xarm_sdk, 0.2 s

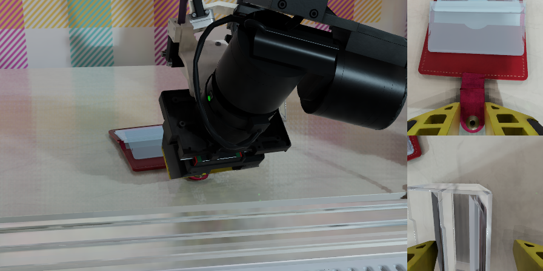R 373 -99 47, -25 24 -94, 96 -3 -26, 63. L 115 0 14, 69 19 -70, 25 -97 -1, 19. Camera -373 65 197, 94 -14 -30, -14 -99 0
right.set_servo_cartesian([372.5, -98.8, 46.9, -164.3, -13.0, 84.4])
right.set_gripper_position(572)
left.set_servo_cartesian([115.2, -0.5, 14.2, -178.8, -45.4, 13.8])
left.set_gripper_position(175)

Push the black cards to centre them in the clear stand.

right.set_servo_cartesian([371.8, -98.1, 46.3, -164.0, -13.0, 84.0])
right.set_gripper_position(564)
left.set_servo_cartesian([113.4, -1.6, 12.4, -179.2, -44.4, 14.3])
left.set_gripper_position(0)
